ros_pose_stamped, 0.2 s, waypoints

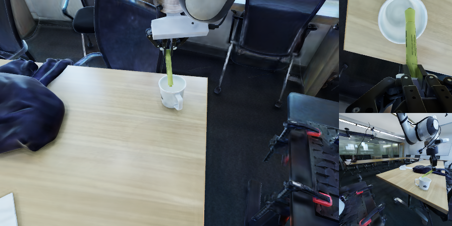R 629 -177 182, 12 -21 -97, 89 46 1, 18. Camera 440 391 564, 20 -63 -75, -95 -31 1
pose: {position: {x: 0.6288, y: -0.1770, z: 0.1824}, orientation: {x: 0.514, y: 0.849, z: -0.060, w: 0.109}}
gripper: {position: 0.0178}

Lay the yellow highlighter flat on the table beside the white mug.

pose: {position: {x: 0.6178, y: -0.1224, z: 0.1963}, orientation: {x: 0.506, y: 0.862, z: -0.009, w: 0.010}}
gripper: {position: 0.0002}
